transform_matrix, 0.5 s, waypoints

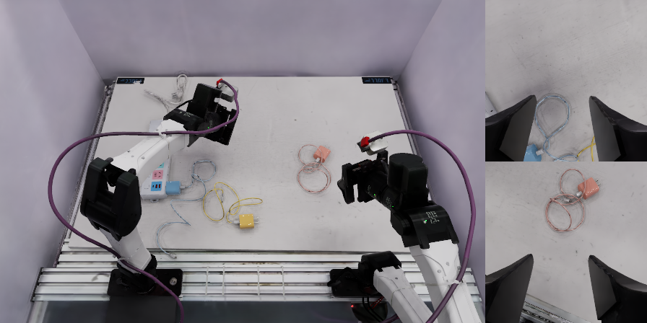R 212 -240 228, 78 32 -53, 38 -92 0, 61. L 412 109 158, 63 -25 -74, -42 -91 -5, 62. Camera -179 11 962, 52 3 -86, 1 -100 -3
right matrix: 0.490 0.385 0.782 0.212 0.208 -0.923 0.324 -0.240 0.846 0.004 -0.533 0.228; gripper: 0.061
left matrix: 0.656 -0.419 0.628 0.412 -0.342 -0.907 -0.247 0.109 0.673 -0.053 -0.738 0.158; gripper: 0.062

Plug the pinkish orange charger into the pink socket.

right matrix: 0.536 0.360 0.764 0.218 0.196 -0.933 0.302 -0.242 0.821 -0.013 -0.571 0.218; gripper: 0.062
left matrix: 0.568 -0.449 0.690 0.432 -0.315 -0.893 -0.323 0.019 0.761 -0.034 -0.648 0.158
